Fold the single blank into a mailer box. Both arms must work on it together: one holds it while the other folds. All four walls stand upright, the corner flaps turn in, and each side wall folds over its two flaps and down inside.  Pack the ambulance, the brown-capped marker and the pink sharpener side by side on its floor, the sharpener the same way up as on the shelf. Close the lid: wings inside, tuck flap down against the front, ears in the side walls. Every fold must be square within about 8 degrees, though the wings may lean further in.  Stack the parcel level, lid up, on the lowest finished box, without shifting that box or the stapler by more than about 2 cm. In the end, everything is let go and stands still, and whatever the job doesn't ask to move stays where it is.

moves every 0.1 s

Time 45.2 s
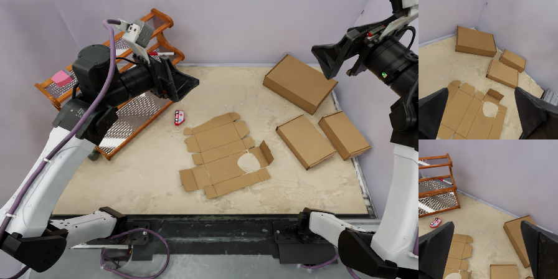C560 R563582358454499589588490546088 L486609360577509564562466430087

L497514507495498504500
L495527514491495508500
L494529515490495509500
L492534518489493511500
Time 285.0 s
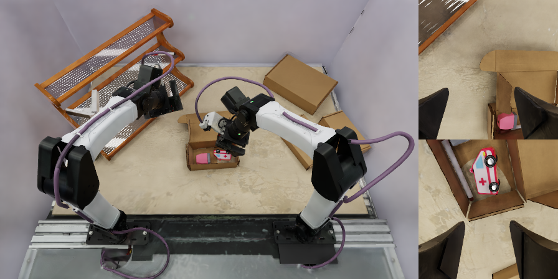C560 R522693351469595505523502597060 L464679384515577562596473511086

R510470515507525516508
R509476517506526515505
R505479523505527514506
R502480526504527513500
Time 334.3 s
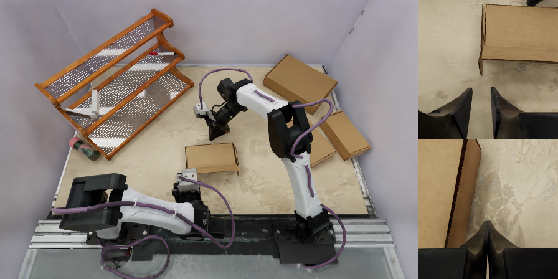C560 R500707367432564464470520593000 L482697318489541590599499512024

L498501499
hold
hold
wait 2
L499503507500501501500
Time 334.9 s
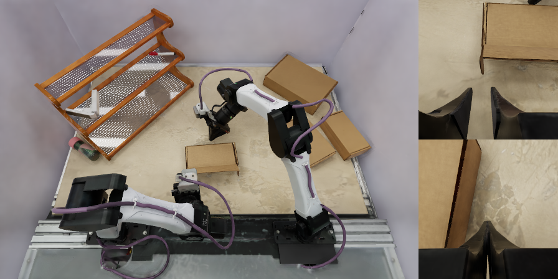C560 R500707367432564464470520593000 L482697318489542590599500512024

L498506512500502501500
L498508517500503501495
L501505518501503499495
L507501517501504498500
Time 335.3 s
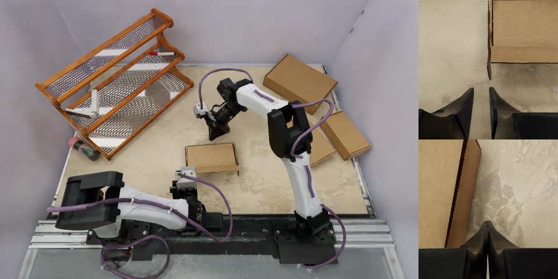C560 R500707367432564464470520593000 L479701321489543590599504510019

L510498512502504497500
L509498512502503497500
L507497512503503497500
L505498514503502497500
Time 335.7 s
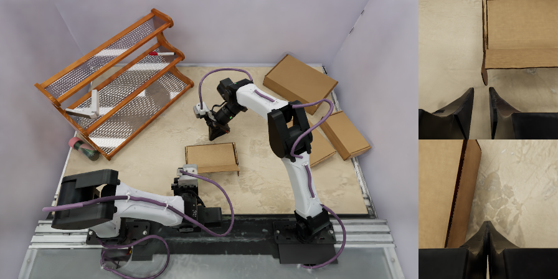C560 R500707367432564464470520593000 L479702323491544589600506507019

L505497515503502497500
L506496513503502497500
L507495510503501496500
L507494508503501496500
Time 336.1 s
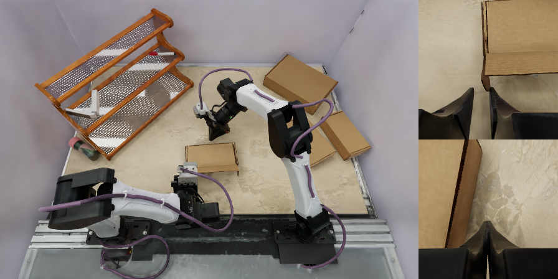C560 R500707367432564464470520593000 L479703325492544590600507505019

L506493507503500496481
L505494506503500496481
L504493506503499496490
L504494506503499496500
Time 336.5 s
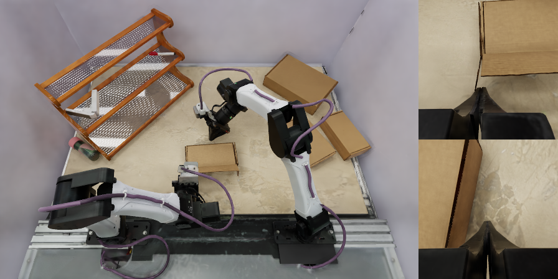C560 R500707367432564464470520593000 L480703326493544590600506505000

L503494505503499496500
L502495504503500497500
L501496503
L500498502
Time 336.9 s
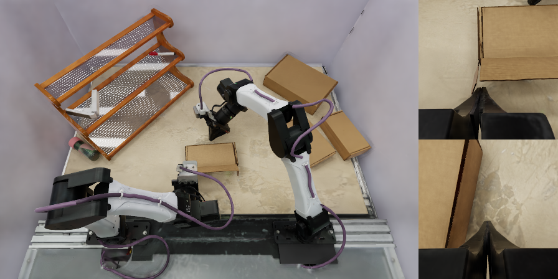C560 R500707367432564464470520593000 L481702326495542590600502505000

hold
hold
hold
hold
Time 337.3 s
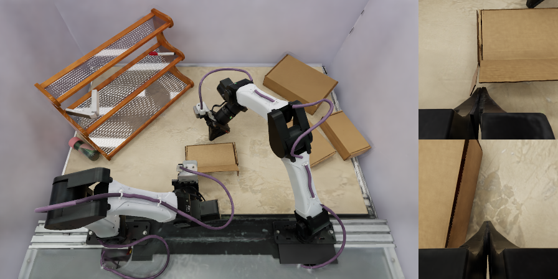C560 R500707367432564464470520593000 L481701327495541591600502505000

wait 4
L500498492
L500494485
L500491479
L503488475
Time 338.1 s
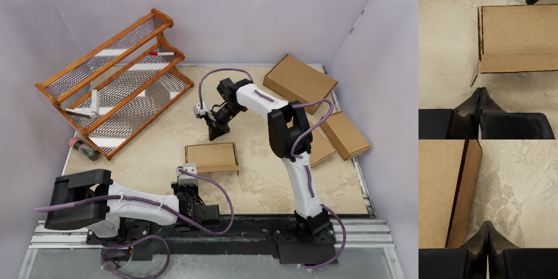C560 R500707367432564464470520593000 L481700323495542591600502504000

L501491482
L497494490
L495497497500497502524
L497497498500498502524
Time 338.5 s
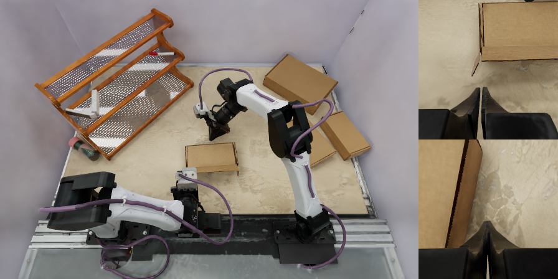C560 R500707367432564464470520593000 L481699320494541591600502505013

L500498498500499501521
L501498498
L502498498
L502499498
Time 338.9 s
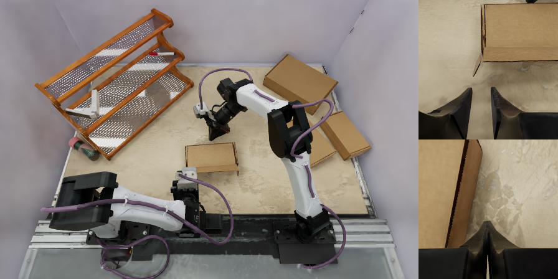C560 R500707367432564464470520593000 L481698320493541591600502506024

L502500498
L501500499499500500524
L500501500499500500524
L500500500499500500517
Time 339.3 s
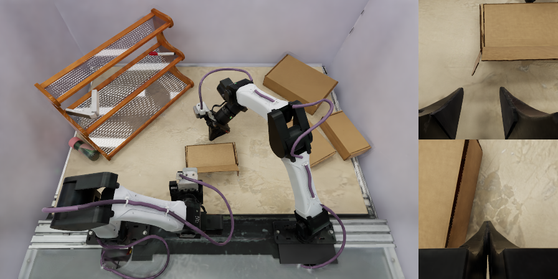C560 R500707367432564464470520593000 L481698320493541591600503506047

hold
hold
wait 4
L500503505
L500505510
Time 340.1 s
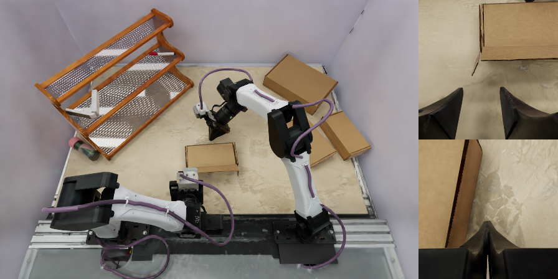C560 R500707367432564464470520593000 L481698320493541591600504506048

L500507512
L498507510
L499507508
L500506507
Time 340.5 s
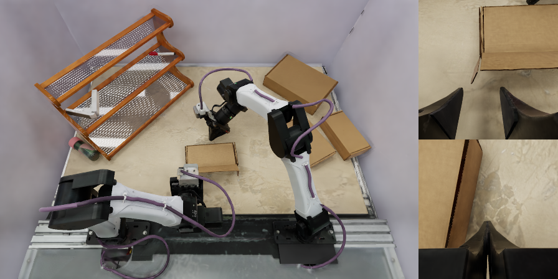C560 R500707367432564464470520593000 L481699323493542591600504506048

L500506508
L499506509
L500506509
L499505507
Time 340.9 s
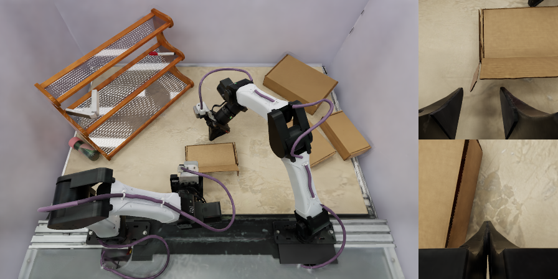C560 R500707367432564464470520593000 L481700326493542591600505506048

L500504504
L500503502
L499503500
L498503500
